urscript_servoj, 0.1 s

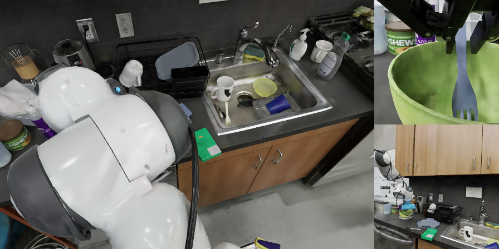R joints 17 19 0 -118 82 158 -106, 660 212 228, 46 52 -72, 75 -66 0, 27. Camera 0 19 927, 57 -21 -79, -34 -94 1
servoj([0.2916, 0.3387, -0.0045, -2.0522, 1.4398, 2.7637, -1.8532])
rq_move(179)

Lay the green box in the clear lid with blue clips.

servoj([0.2837, 0.1590, -0.0632, -2.2034, 1.2778, 2.7241, -1.7075])
rq_move(65)
